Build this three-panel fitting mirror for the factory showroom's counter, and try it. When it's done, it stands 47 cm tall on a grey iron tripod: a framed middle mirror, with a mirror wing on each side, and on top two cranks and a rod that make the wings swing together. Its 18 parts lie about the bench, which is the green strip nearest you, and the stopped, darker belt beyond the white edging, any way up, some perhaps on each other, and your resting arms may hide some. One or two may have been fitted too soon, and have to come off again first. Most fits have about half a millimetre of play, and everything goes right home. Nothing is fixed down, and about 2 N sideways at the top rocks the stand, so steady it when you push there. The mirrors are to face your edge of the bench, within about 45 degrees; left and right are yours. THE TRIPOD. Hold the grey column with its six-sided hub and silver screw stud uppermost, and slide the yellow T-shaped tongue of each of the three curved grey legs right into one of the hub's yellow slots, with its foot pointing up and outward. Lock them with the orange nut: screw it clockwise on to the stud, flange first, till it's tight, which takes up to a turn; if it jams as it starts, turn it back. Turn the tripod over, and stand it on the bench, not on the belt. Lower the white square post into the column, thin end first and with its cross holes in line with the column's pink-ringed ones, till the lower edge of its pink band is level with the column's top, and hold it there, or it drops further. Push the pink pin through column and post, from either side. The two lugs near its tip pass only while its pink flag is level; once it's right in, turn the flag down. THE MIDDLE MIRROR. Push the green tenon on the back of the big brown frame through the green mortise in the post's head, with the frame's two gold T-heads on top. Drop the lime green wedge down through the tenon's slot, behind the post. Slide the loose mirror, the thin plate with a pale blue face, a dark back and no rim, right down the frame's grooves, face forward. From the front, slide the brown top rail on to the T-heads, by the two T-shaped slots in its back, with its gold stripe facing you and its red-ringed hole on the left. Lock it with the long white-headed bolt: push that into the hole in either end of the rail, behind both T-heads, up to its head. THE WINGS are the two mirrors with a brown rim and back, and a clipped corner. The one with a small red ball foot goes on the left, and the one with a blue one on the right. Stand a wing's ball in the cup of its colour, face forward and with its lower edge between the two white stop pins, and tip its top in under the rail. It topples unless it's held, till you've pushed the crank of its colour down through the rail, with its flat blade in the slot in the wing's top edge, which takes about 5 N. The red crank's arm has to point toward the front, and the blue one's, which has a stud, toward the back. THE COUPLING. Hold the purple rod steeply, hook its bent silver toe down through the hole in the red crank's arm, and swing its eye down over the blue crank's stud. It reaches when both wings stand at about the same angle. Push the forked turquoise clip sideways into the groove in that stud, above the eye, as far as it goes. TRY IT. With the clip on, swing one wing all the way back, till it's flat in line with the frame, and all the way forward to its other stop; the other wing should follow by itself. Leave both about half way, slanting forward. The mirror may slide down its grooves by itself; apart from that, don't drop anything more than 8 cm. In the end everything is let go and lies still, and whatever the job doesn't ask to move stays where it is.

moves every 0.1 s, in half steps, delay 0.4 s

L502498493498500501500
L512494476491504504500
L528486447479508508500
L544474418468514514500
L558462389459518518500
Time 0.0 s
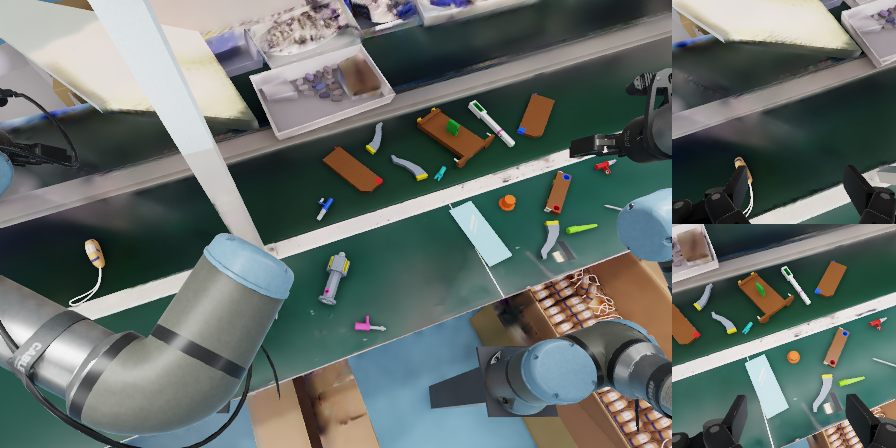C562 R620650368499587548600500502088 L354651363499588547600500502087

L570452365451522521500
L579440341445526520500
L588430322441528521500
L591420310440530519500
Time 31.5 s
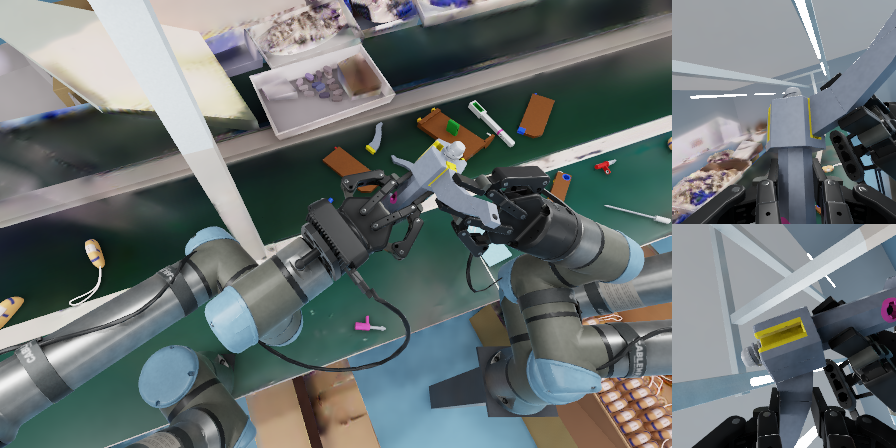C562 R530597313411455509456579458031 L528611326580491560560523423031

R500500500498500501514
R500500500498500501514
R500500500500500500514
R500500500500500500509
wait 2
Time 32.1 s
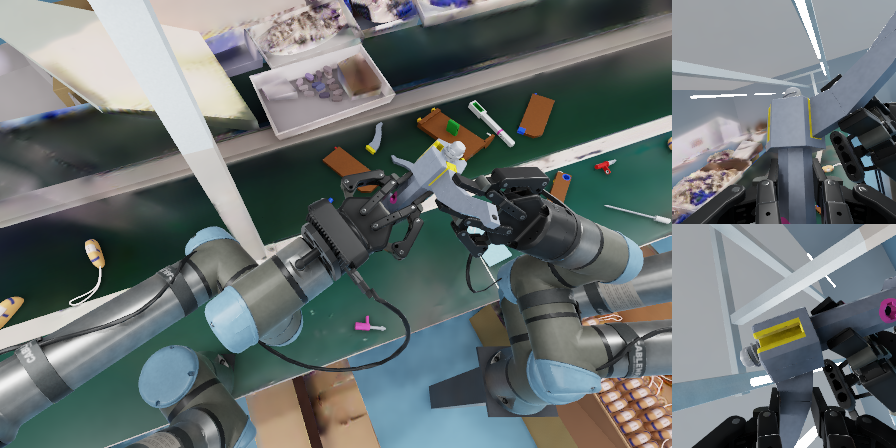C562 R530597313411455509455579458035 L528611326580491560560523423031

hold
hold
hold
hold
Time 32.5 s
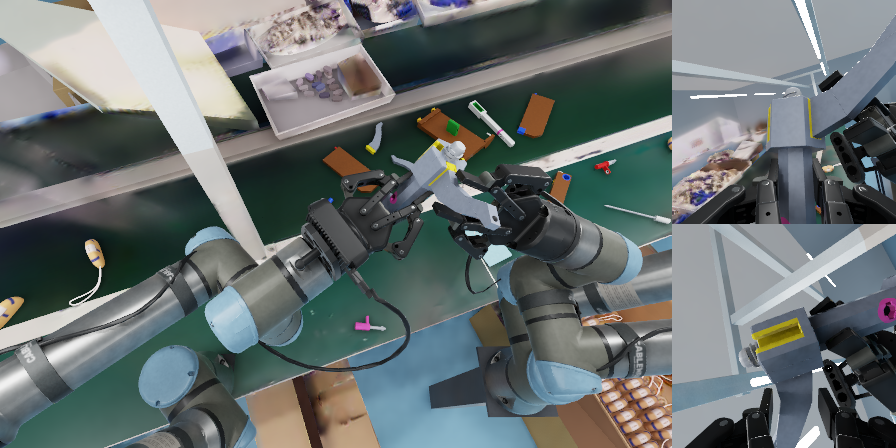C562 R530597313411455509455579458045 L528611326580491560560523423031

hold
R504502499
R507504500
R509506499
R507506500
R507504500
R507504500
R506504498
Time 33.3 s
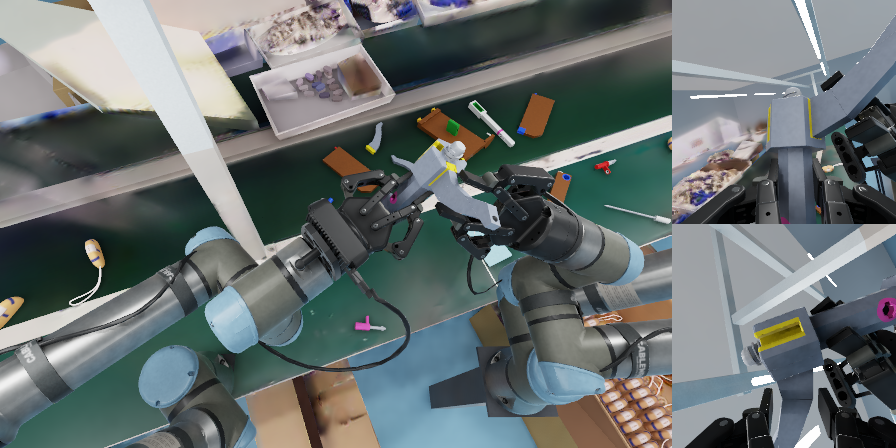C562 R531597313411454509455579458045 L528611326580491560560523423031

R506504498
R504502499
R504502499
R503504500
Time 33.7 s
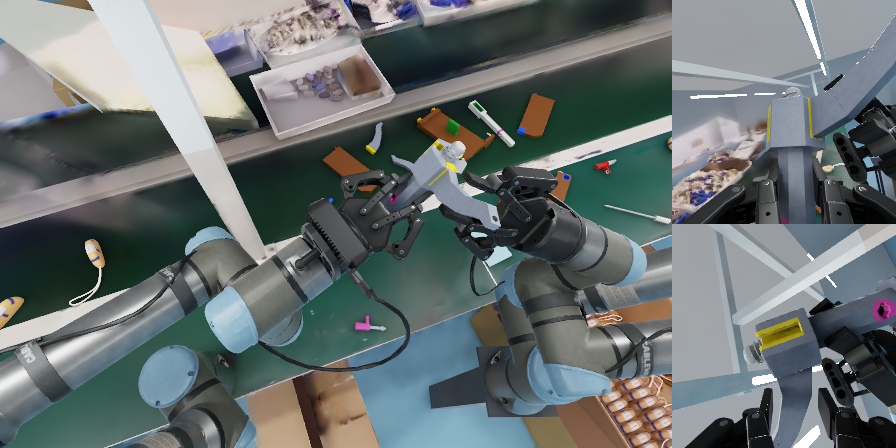C562 R533598312411454509455579458045 L528611326580491560560523423031

R503504500
R503504500
R503502500
R503502500500500500540
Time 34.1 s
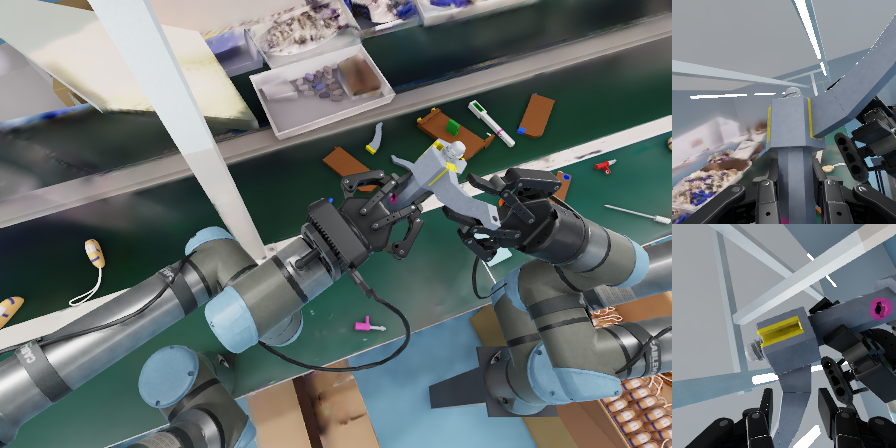C562 R534598312411454509455579458045 L528611326580491560560523423031

R504502499500500500540
R503504498500498500540
R504504499500500500530
R503504500500500497516
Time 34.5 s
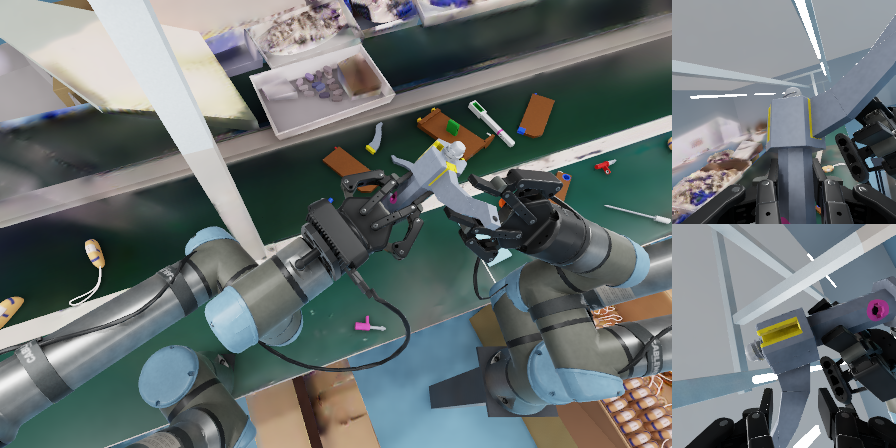C562 R534599312412454509455579458045 L528611326580491560560523423031

hold
hold
hold
hold
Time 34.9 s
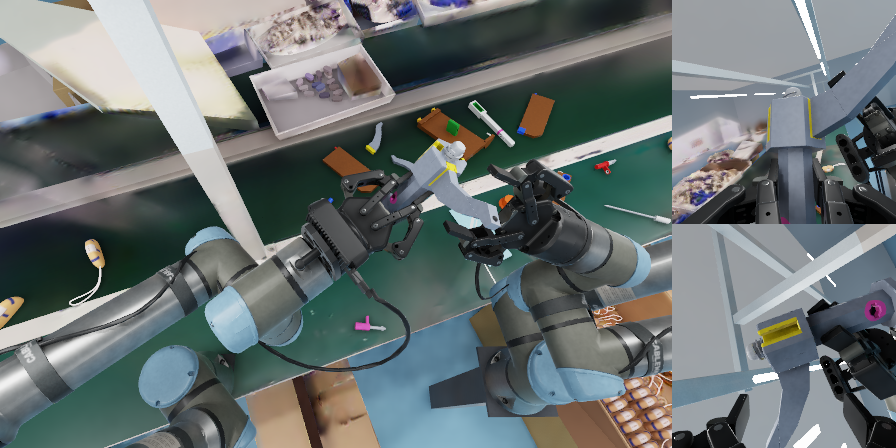C562 R535599312411454509455579458088 L528611326580491560560523423031

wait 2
R504492502500502503500
R515476511501504509500
R535454521503510518500
R558430532506518525500
R577412538508524534500
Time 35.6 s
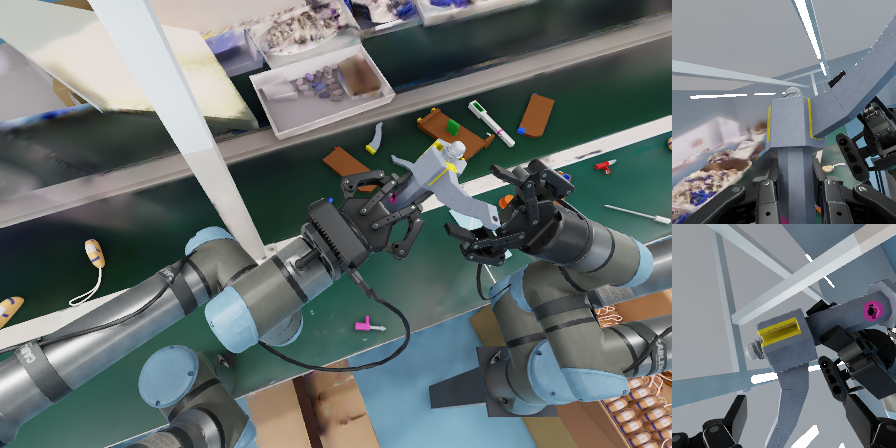C562 R535599312411455509456579458088 L528611326580491560560523423031

R599398544511530542500
R619392544513536548500
R641390538515542551500
R658394531517546554500
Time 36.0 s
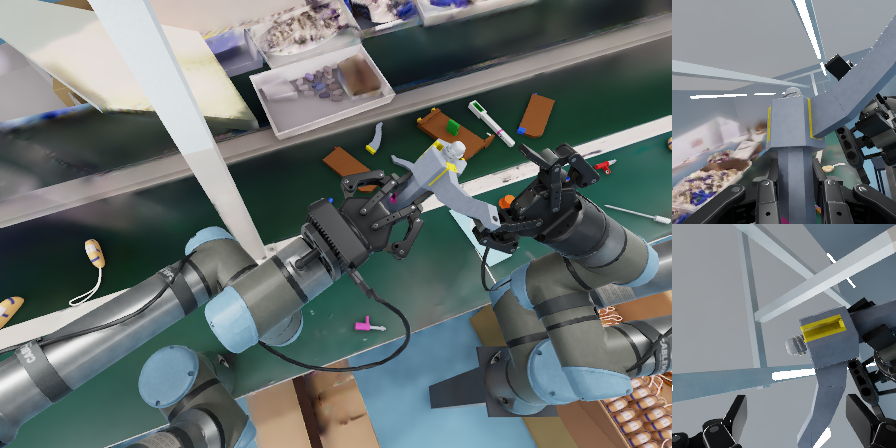C562 R545588317420442515441573465088 L528611326580491560560523423031

R672404516521550556500
R682418501524554560500
R684436485525558561500
R681456470525560561500
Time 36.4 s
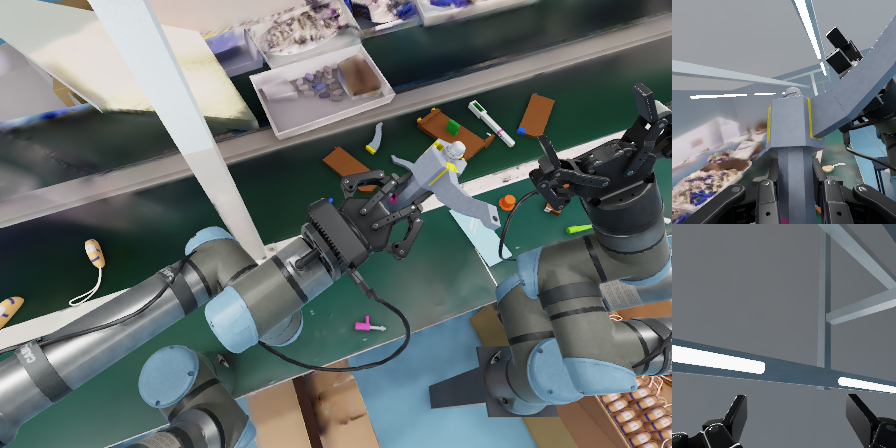C562 R569569324447419525415552489088 L528611326580491560560523423031

R672476454526562560500
R660494441528562559500
R641512432528560556500
R622528426524556554500
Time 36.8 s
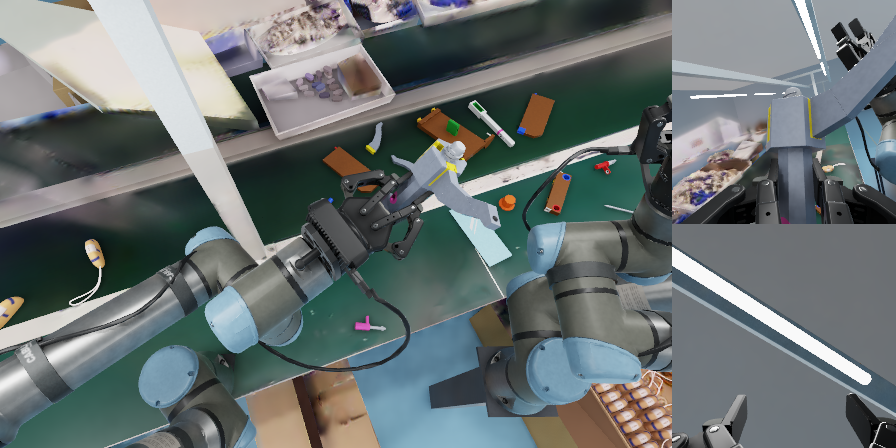C562 R602556323491403523405515526088 L528611326580491560560523423031

R600542427524554550500
R580548429523550548500
R561550438521544542500
R546548447519536536500
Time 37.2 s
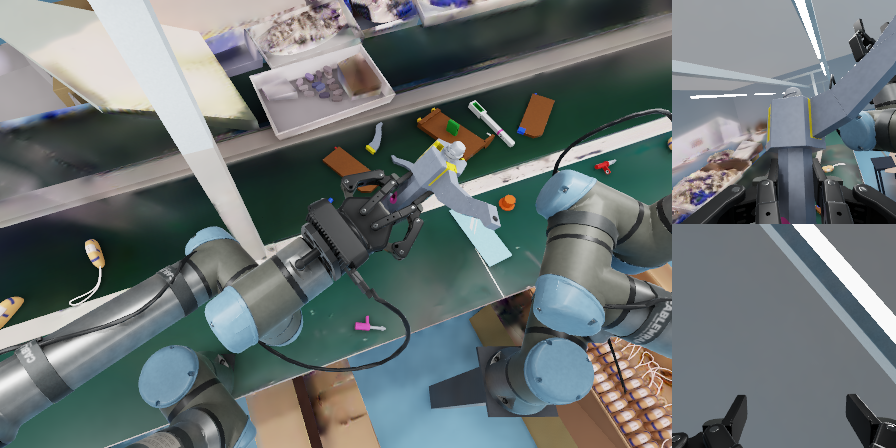C562 R629557311532405503423476559088 L528611326580491560560523423031

R531544458516530528500
R519534469513522521500
R509522481507512512500
R504510492502506506500
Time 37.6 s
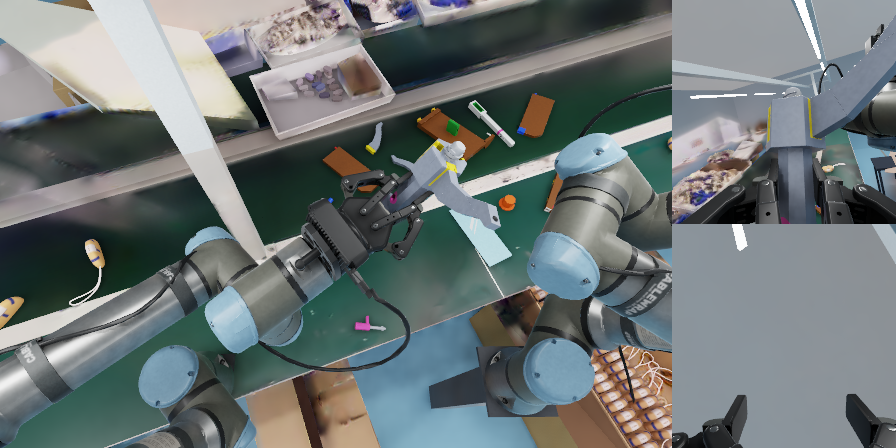C562 R642565299554418479452450572088 L528611326580491560560523423031

hold
hold
hold
hold
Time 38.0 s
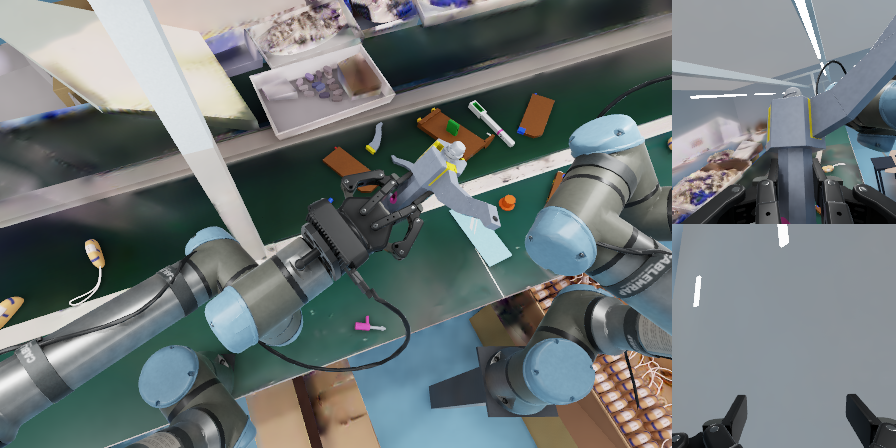C562 R645570295559425469465442573088 L528611326580491560560523423031

R499504498501502502500
R504512492505506506500
R509526481508514514500
R513540471512522523500
R511556465518528531500
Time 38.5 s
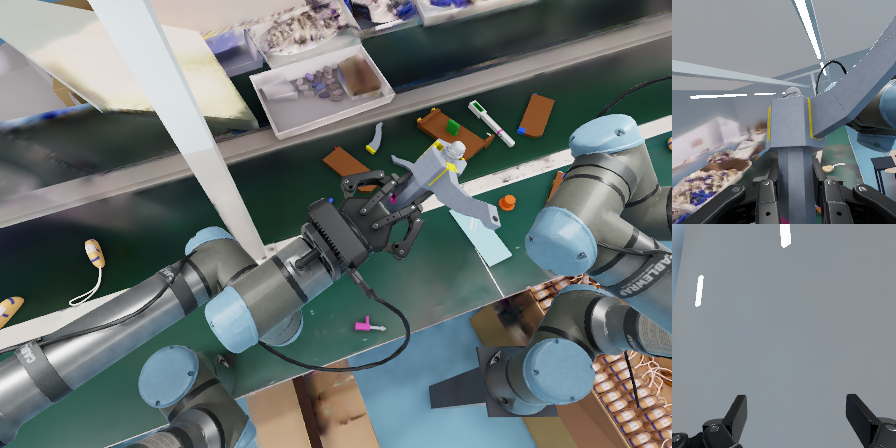C562 R645570295559426468465441573088 L528611326580491560560523423031

R508572460523534538500
R501588460526540543500
R491602464528542549500
R481612477533544552500
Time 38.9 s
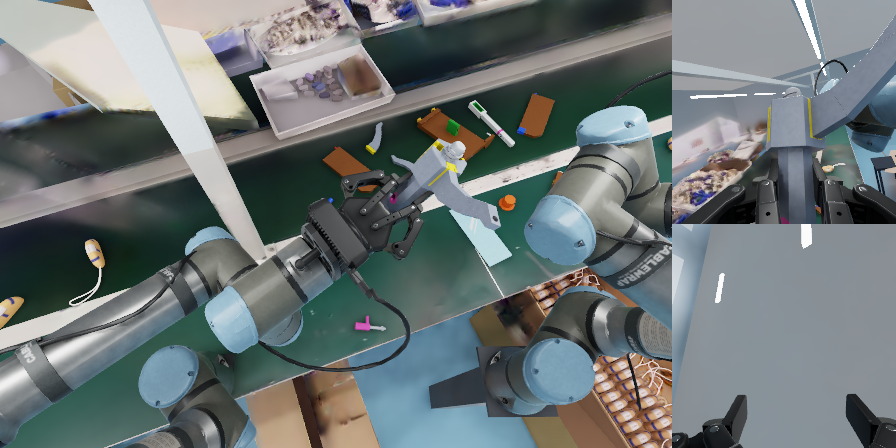C562 R647577291563436457482433572088 L528611326580491560560523423031

R470622492538544556500
R461626511543546555500
R456628532546542556500
R453626554550540555500
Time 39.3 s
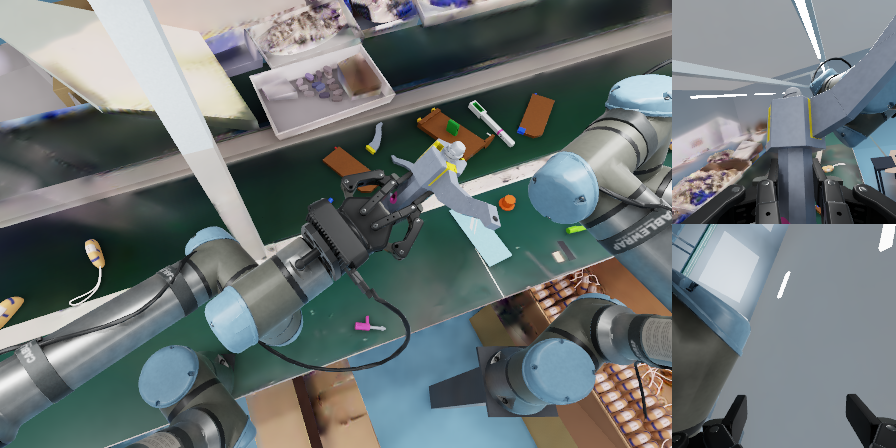C562 R646594284564465431520421558088 L528611326580491560560523423031

R455620577552536554500
R459610599554534550500
R469598617556530546500
R480584626557526540500
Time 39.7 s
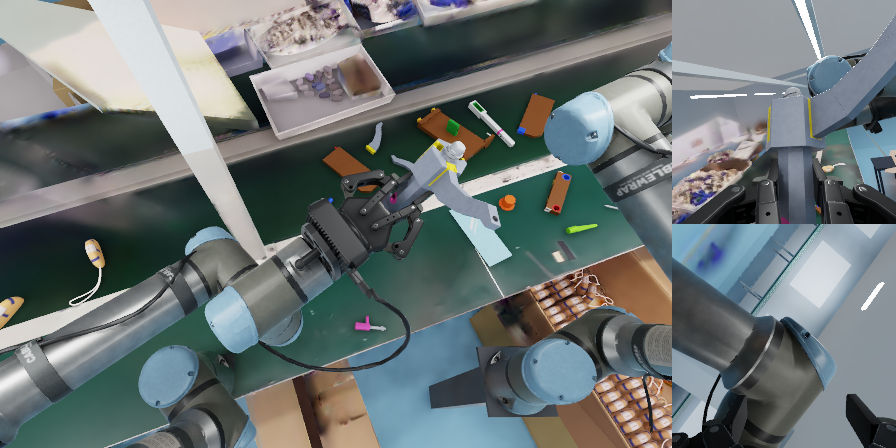C562 R639617289547508412560424525088 L528611326580491560560523423031

R493568629555522534500
R503552629550518528500
R512538622546514523500
R518528610540512518500
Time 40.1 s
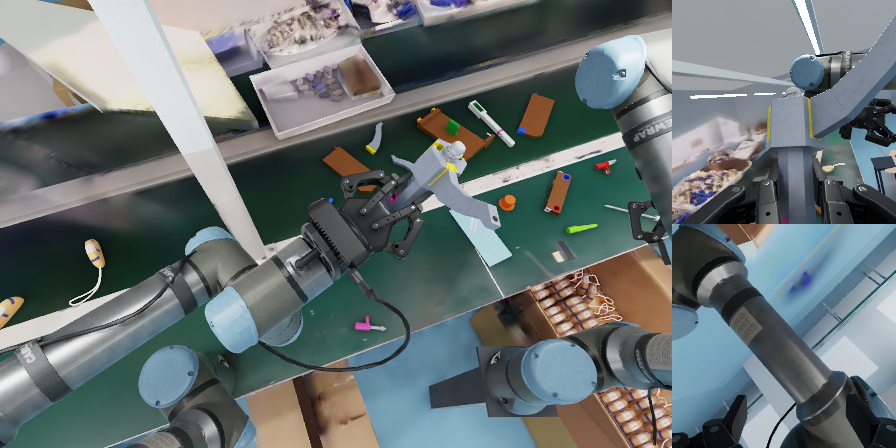C562 R633636309521550416581443487088 L528611326580491560560523423031

R522518591534508512500
R518512569524506510500
R512506541516504505500
R506502518507502502500
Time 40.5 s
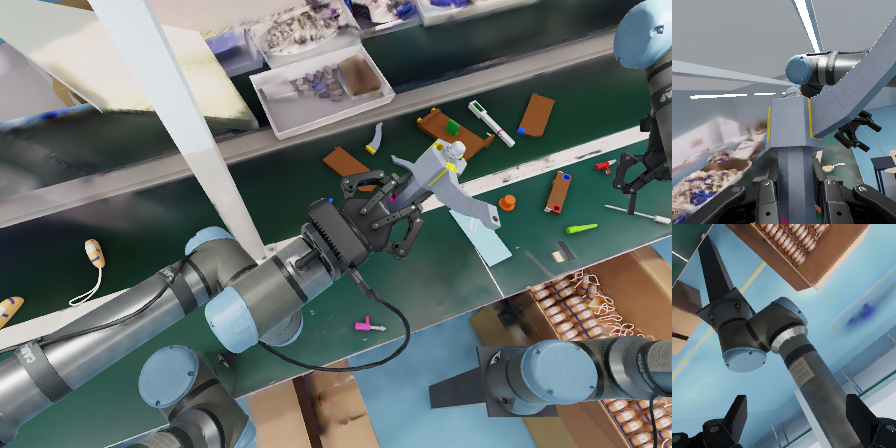C562 R634644331504575434586464465088 L528611326580491560560523423031

R501500504
hold
hold
hold
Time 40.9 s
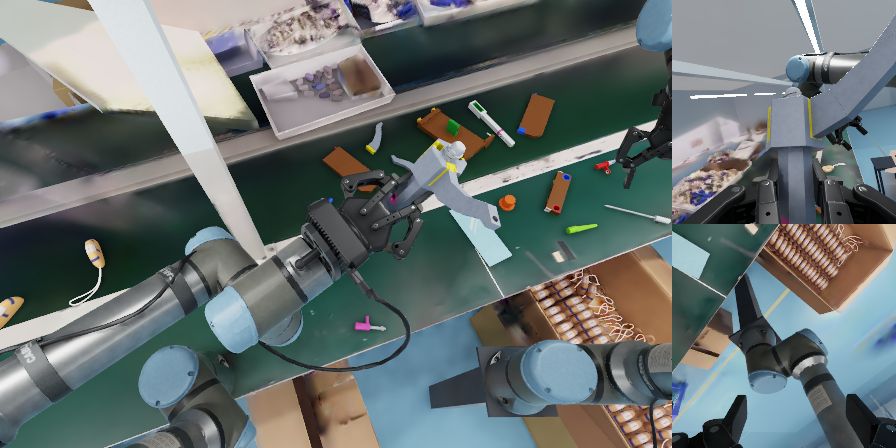C562 R637646340499582443587472459088 L528611326580491560560523423031

R499504506
R493518528502494503500
R488536561506488505500
R475558595511480509500
R465578622514474509500
R453598643517468513500
R441612660519462513500
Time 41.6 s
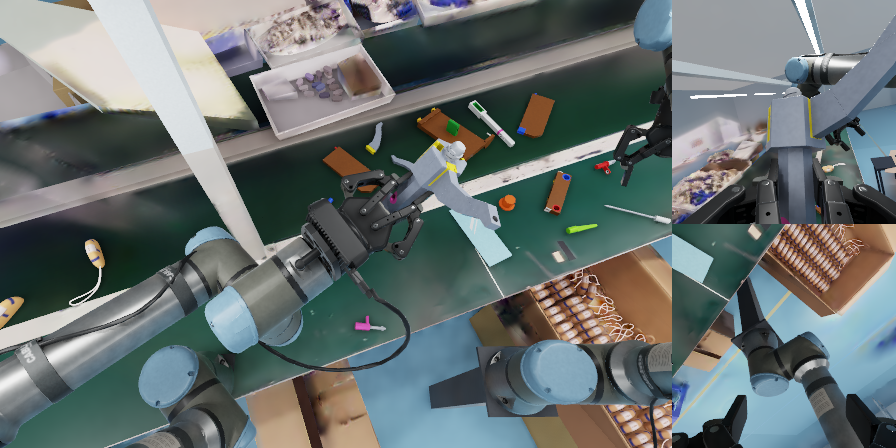C562 R636648345500583444588474461088 L528611326580491560560523423031

R426626670521458515500
R410638672521454515500
R397650671521452515500
R386656662523450515500
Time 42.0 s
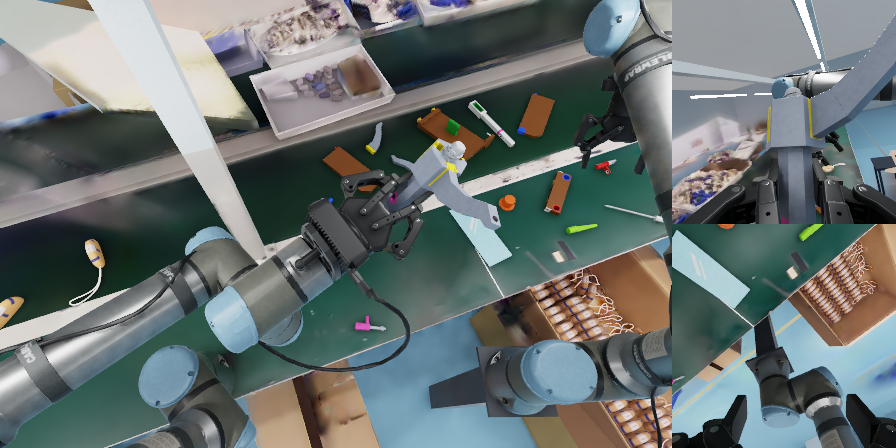C562 R628664369503588453596484476088 L528611326580491560560523423031

R374660653523450515500
R368660638523448515500
R364656622521450515500
R365652603519450513500
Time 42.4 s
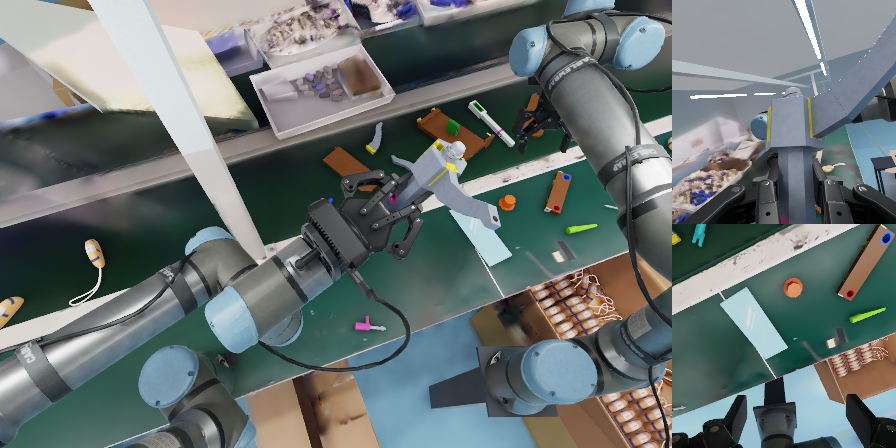C562 R611690400507594468600494503088 L528611326580491560560523423031

R369642585518454511500
R376632568517456510500
R389618551517460510500
R404602538515466507500
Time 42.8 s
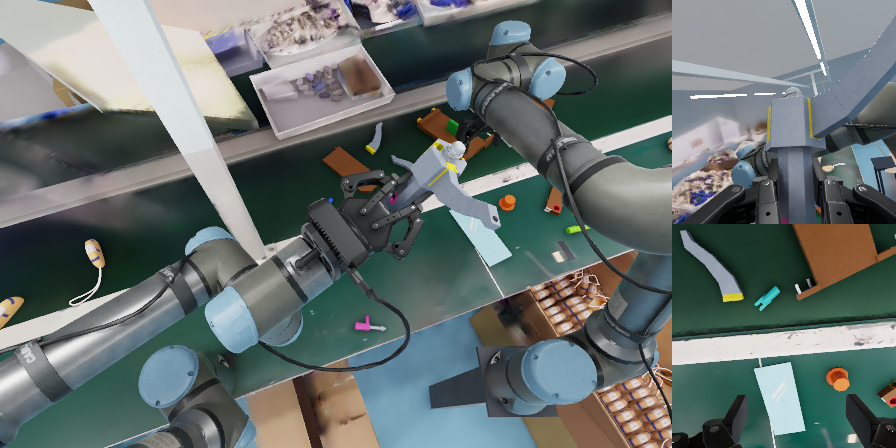C562 R587718423505598483594501534088 L528611326580491560560523423031

R422582525512472506500
R441560518508480504500
R464538509505486504500
R484518502
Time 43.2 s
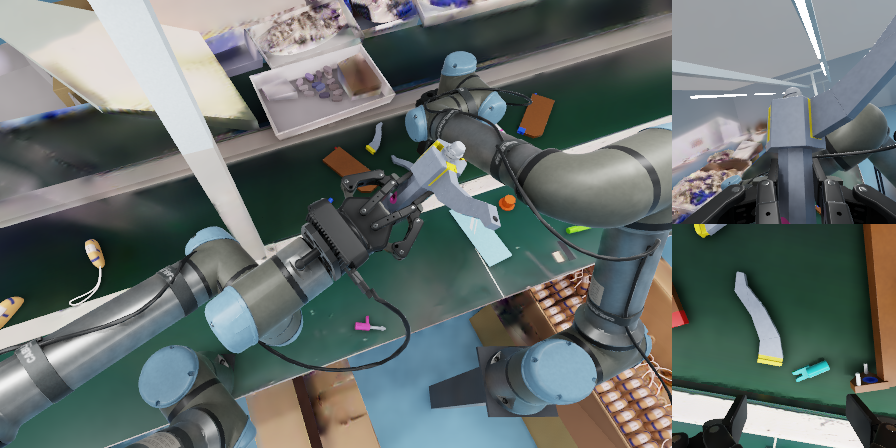C562 R566740434502600495582501557088 L528611326580491560560523423031

R496506498
hold
hold
hold
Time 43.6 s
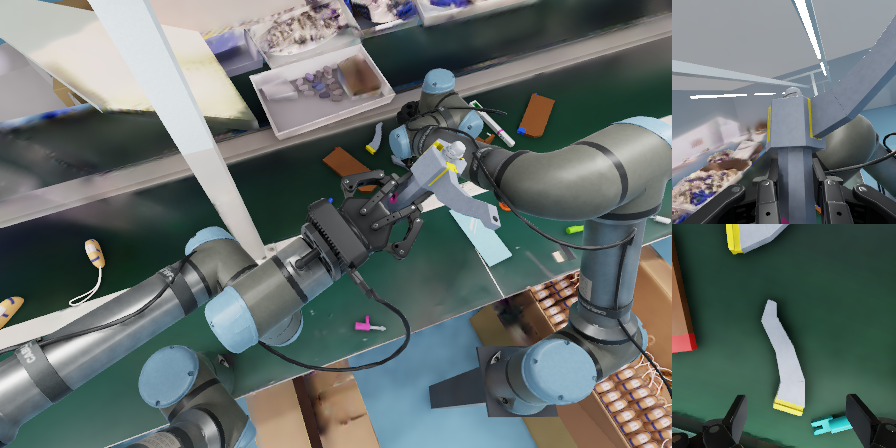C562 R558747436500600499576500565088 L528611326580491560560523423031

R500514500500500500465
R500526500500500500465
R499530498499500498466
R499528498499500498482
R500528500
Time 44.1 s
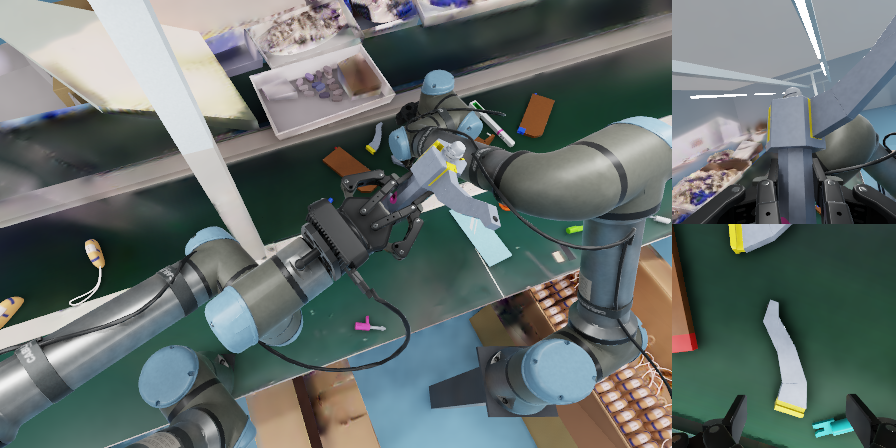C562 R558748436500600500576500565087 L528611326580491560560523423031

R501528502
R503526500
R502522499
R502520499
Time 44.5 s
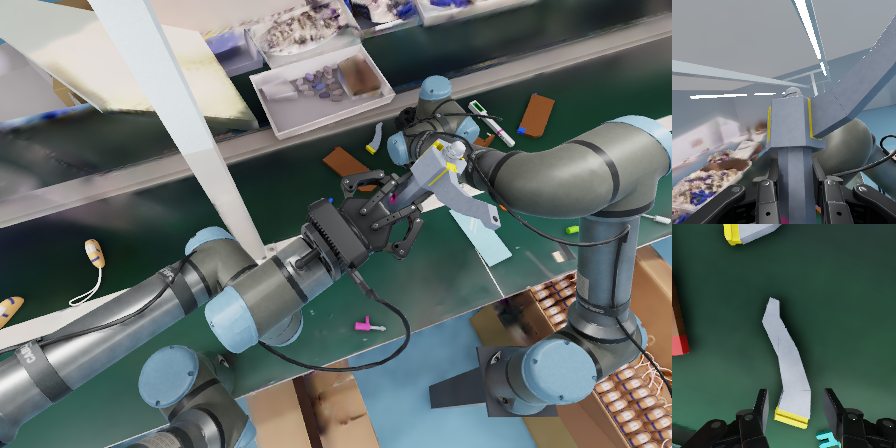C562 R558753436501600499576500565053 L528611326580491560560523423031

R501512502500500500460
R501506502500500500460
R501500502500500500460
R500500500500500500464
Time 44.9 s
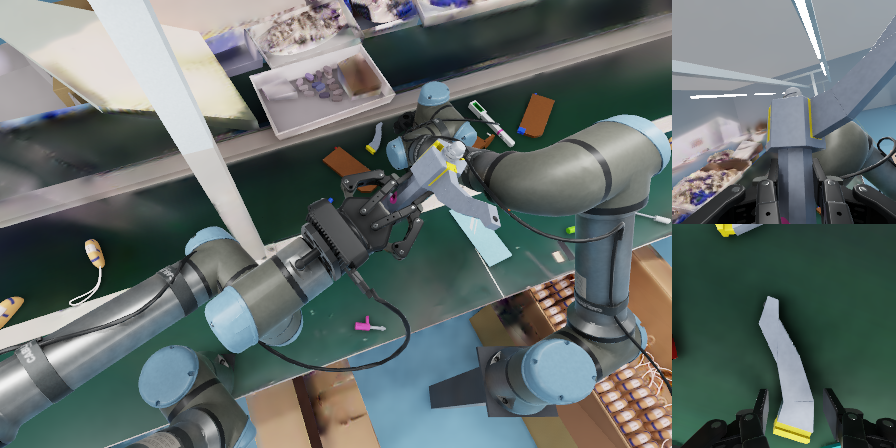C562 R558757436501600499576500565053 L528611326580491560560523423031

R502494499500500500469
R500494500501500502469
R500494500500500500469
R501496502
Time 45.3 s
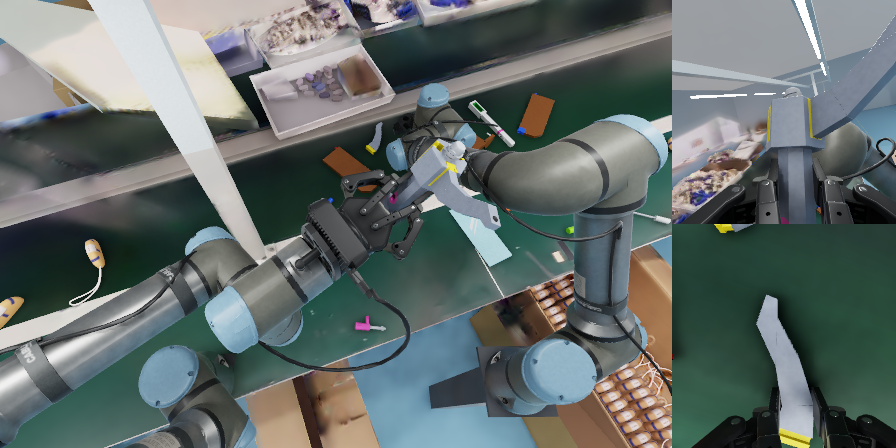C562 R558758435501600499576500565031 L528611326580491560560523423031

R501496502
hold
hold
R500484503
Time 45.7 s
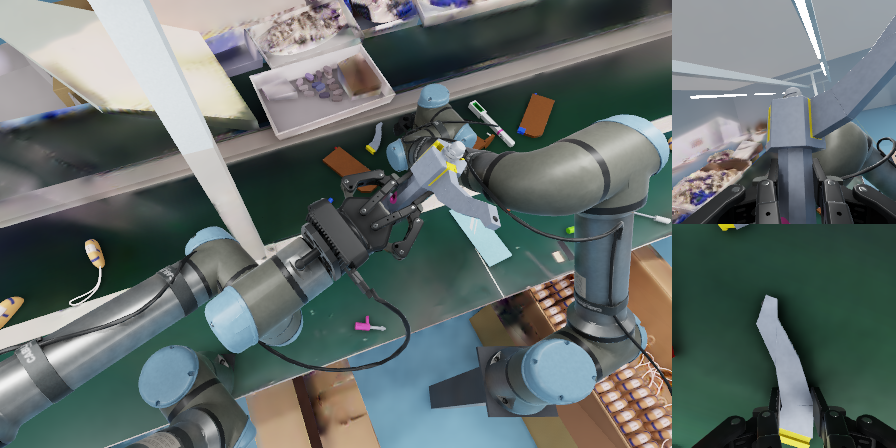C562 R558758435501600499576500565031 L528611326580491560560523423031

R500472503
R500462503
R500464500
R500464500
R500476500
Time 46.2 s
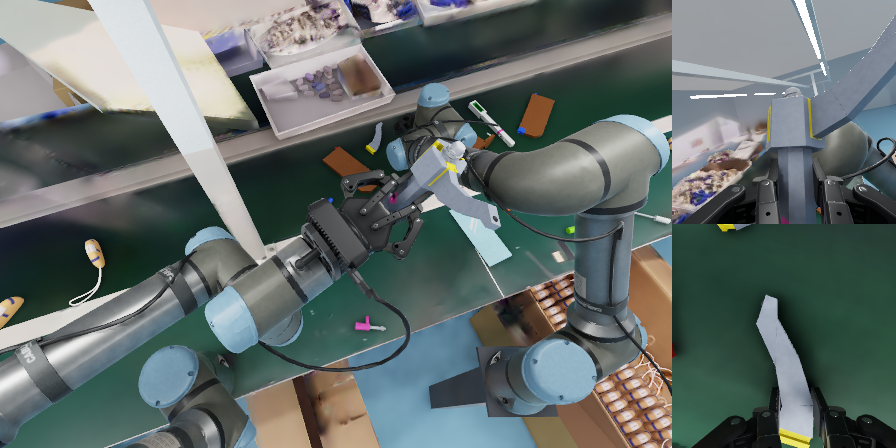C562 R558756435501600499576500565031 L528611326580491560560523423031

R500488503
hold
hold
hold
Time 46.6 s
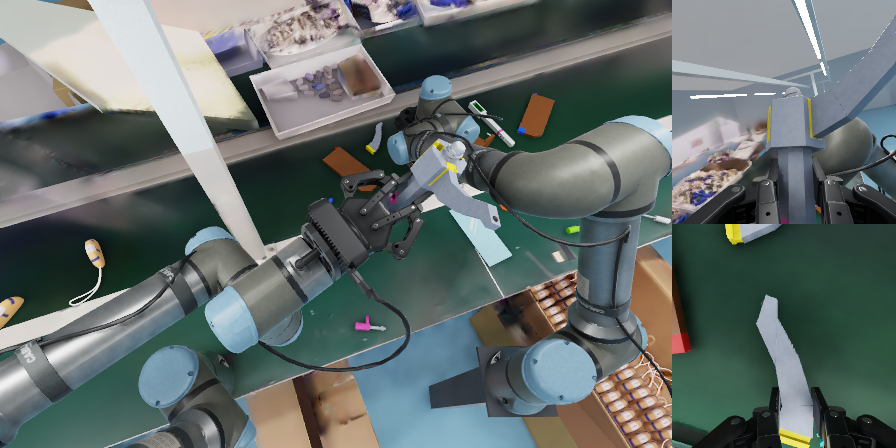C562 R558750435501600499576500565031 L528611326580491560560523423031

hold
L507478425503516500490
L504432257509554499490
L502434271509552499490
L461424202510568497490
L443452269507554500490
L446454294508548497490
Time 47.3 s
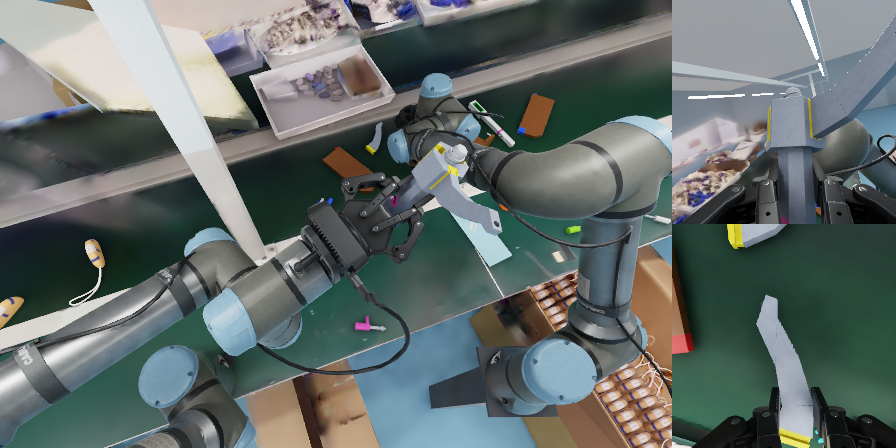C562 R558750436501600499576500565031 L529607312585490551552524418031

L480490445502512499490
L502504503
hold
hold
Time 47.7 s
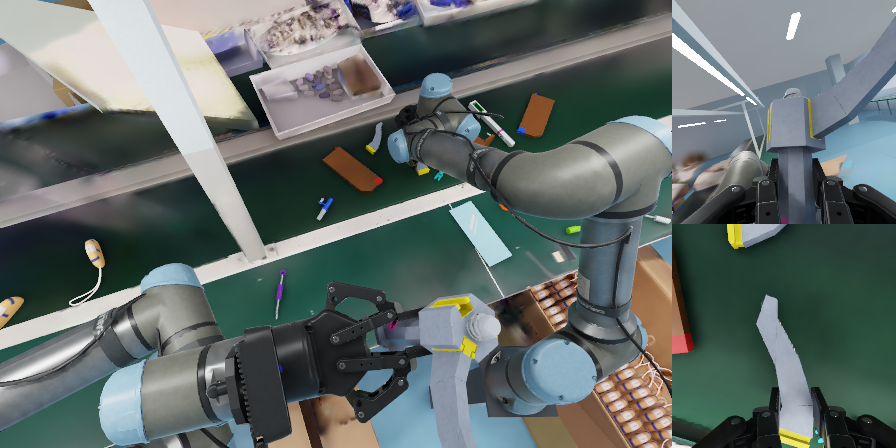C562 R558750436501600499576500565031 L521595266598486515519529406031

hold
hold
hold
hold
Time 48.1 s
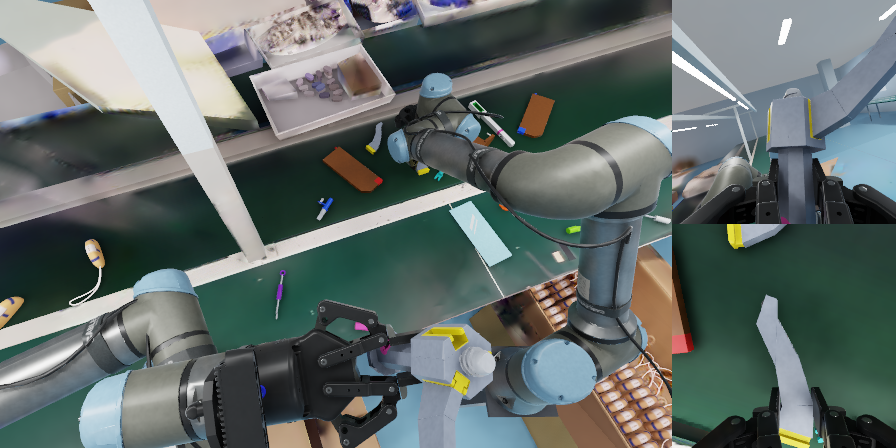C562 R558750436501600499576500565031 L521595266598486516519529406031

hold
R501498492499500498490
R508496470491502494490
R514492438483504487490
R520484409473508480490
R526474387468508474490
R536462372463508470490
R539450367464508467490
R545442368465508466490
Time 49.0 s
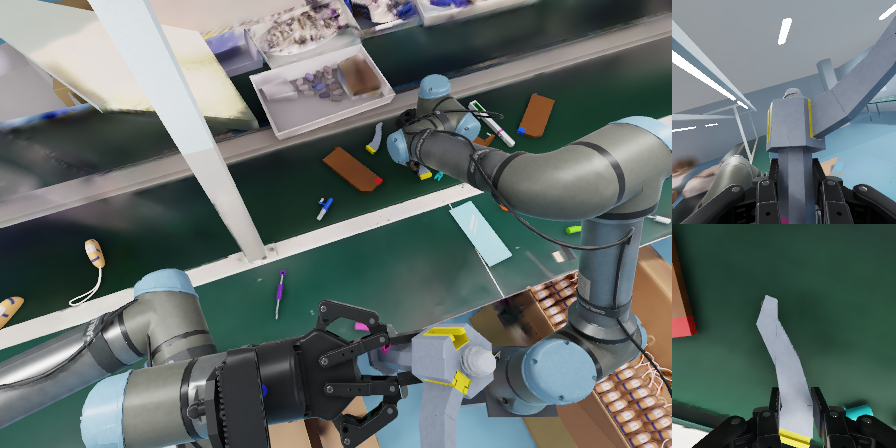C562 R560749427507599490578501563031 L521595266598486516519529406031

R545438378470506465490
R542438395473504470490
R533448419480502475490
R520464449487502485490
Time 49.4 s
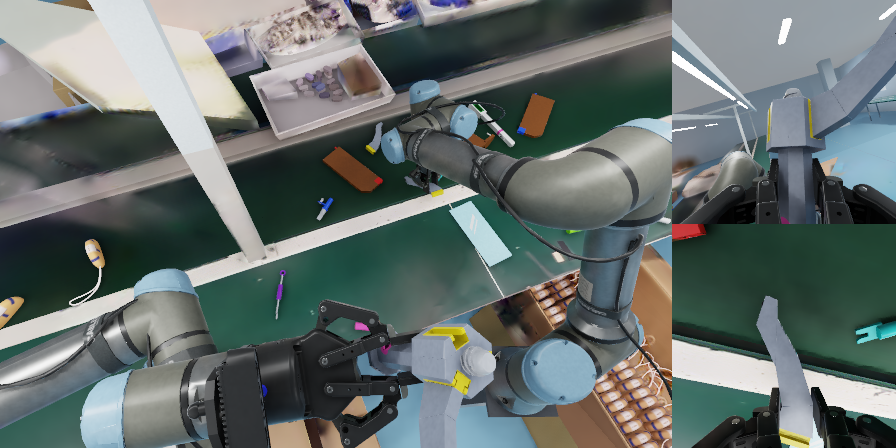C562 R567742403526591466581499559031 L521595266598486516519529406031

R508482477494500492490
R502494493
hold
hold
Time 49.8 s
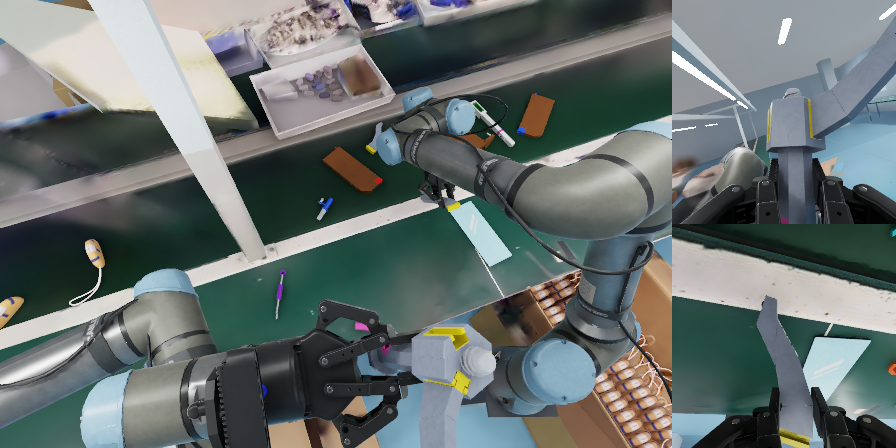C562 R574733388539580454581494558031 L521595266598486516519529406031

hold
R499498496
R505492486498500497490
R512486472494500492490
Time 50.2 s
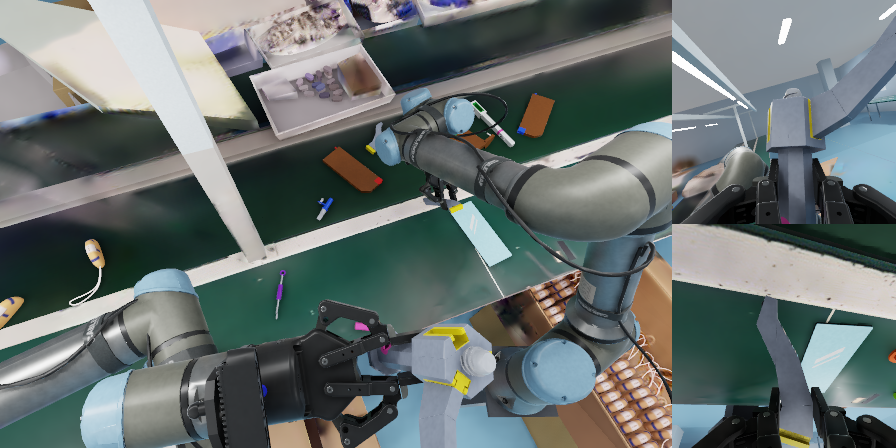C562 R574732387540579453581493558031 L521595266598486516519529406031

R520476453489500485490
R525468440485500479490
R534456428483500473490
R540446419480500470490
R547434411480500465490
R549422407477498462490
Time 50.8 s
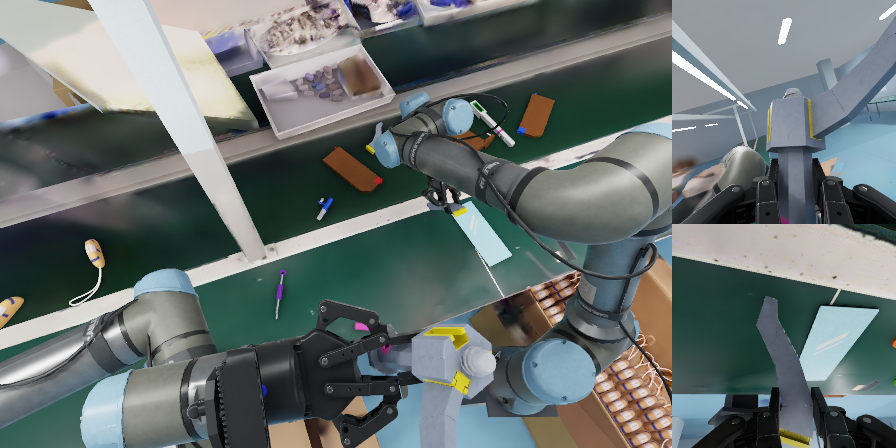C562 R577729380546573449581490558031 L521595266598486516519529406031

R553408407477496458490
R555394406474494454490
R556382410473492450490
R555370416474490447490
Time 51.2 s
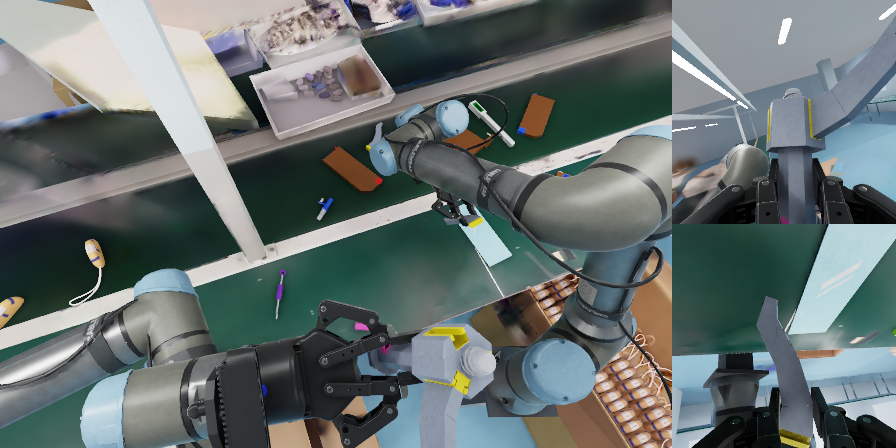C562 R585718364559554440578481560031 L521595266598486516519529406031

R553358424474488444490
R549348432476486443490
R543342444476482443490
R534336455478478442490
